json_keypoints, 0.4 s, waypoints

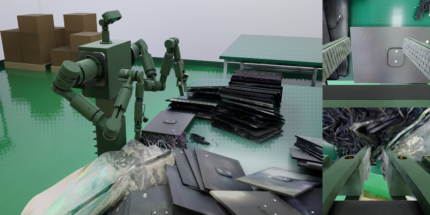R 285 -231 107, -1 -12 -99, 34 -93 11, 15. L 379 315 213, 21 0 -98, 0 -100 0, 82. Camera 944 -1676 871, -32 88 -34, 94 34 0
{"right": {"points": [287.1, -216.2, 225.9, 279.3, -214.5, 104.9, 291.2, -246.9, 108.7]}, "left": {"points": [354.3, 315.2, 330.5, 379.4, 264.3, 213.0, 379.0, 366.6, 213.1]}}

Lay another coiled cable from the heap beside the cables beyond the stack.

{"right": {"points": [292.8, -210.9, 300.3, 285.8, -211.1, 179.5, 296.2, -239.5, 182.8]}, "left": {"points": [354.3, 315.3, 330.3, 379.4, 263.0, 212.9, 379.0, 368.0, 213.0]}}
